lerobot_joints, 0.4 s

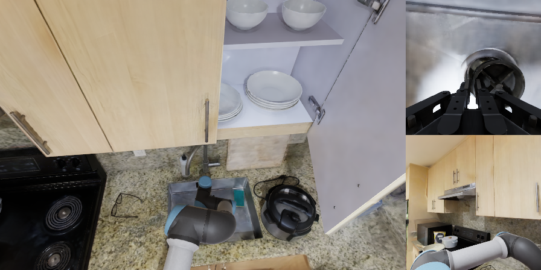R joints -193 -4 59 -145 -90 -21, 761 -33 52, 0 0 -100, 15 -99 0, 7. Camera 153 -6 1432, 66 -1 -75, -2 -100 0
{"j1.pos": -192.6, "j2.pos": -4.2, "j3.pos": 58.8, "j4.pos": -144.6, "j5.pos": -90.4, "j6.pos": -21.4, "grip.pos": 9}

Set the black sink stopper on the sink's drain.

{"j1.pos": -192.5, "j2.pos": -3.6, "j3.pos": 58.5, "j4.pos": -144.7, "j5.pos": -90.4, "j6.pos": -21.4, "grip.pos": 0}
